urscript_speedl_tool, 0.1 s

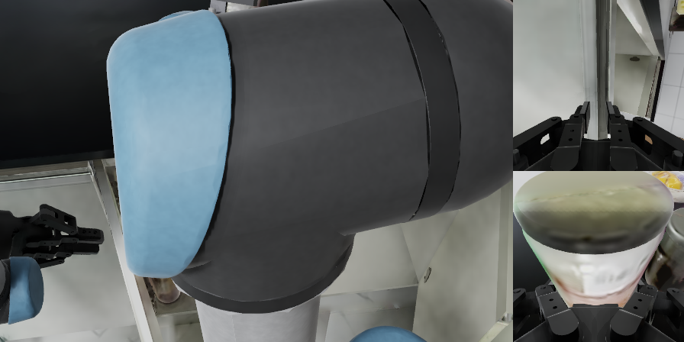R -26 584 679, 19 61 77, 97 0 -24, 71. L -249 733 405, 85 48 21, 45 -88 17, 20. Camera 696, 0 81 59, 100 0 0

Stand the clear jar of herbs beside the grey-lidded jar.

speedl(in_tool([-0.025, 0.000, 0.018, 0.00, 0.00, 0.00]), a=5) # right
rq_move(163) # right
speedl(in_tool([0.000, 0.000, 0.000, 0.00, 0.00, 0.00]), a=5) # left
rq_move(197) # left
